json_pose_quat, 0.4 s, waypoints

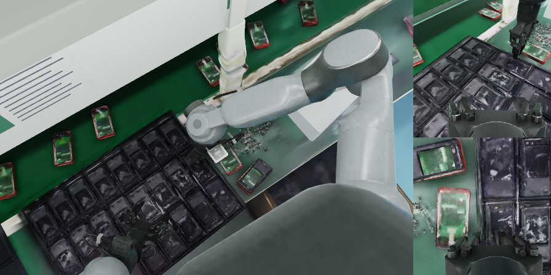R 373 -159 29, 0 0 -100, -10 100 0, 28. L 306 47 113, 47 -53 -71, -74 -67 0, 74. Camera 114 -9 1080, 29 -17 -94, -51 -86 0
{"right": {"position": [0.373, -0.159, 0.029], "rotation": [0.003, 0.049, -0.999, 0.001], "gripper": 0.028}, "left": {"position": [0.306, 0.047, 0.113], "rotation": [0.157, 0.845, -0.375, 0.348], "gripper": 0.074}}

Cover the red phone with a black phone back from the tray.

{"right": {"position": [0.374, -0.158, 0.011], "rotation": [0.002, 0.052, -0.999, 0.001], "gripper": 0.014}, "left": {"position": [0.306, 0.047, 0.112], "rotation": [0.158, 0.845, -0.374, 0.349], "gripper": 0.076}}
